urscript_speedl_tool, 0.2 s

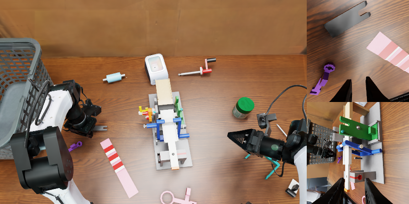R 252 666 233, -76 46 46, 54 84 3, 27. L -262 785 285, 8 98 -19, 94 -14 -32, 17. Camera 866, -1 88 48, 100 1 0

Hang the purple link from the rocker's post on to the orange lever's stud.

speedl(in_tool([0.000, 0.000, 0.000, 0.00, 0.00, 0.00]), a=5) # right
rq_move(185) # right
speedl(in_tool([-0.035, -0.048, 0.015, 0.30, -0.15, 0.62]), a=5) # left
rq_move(210) # left
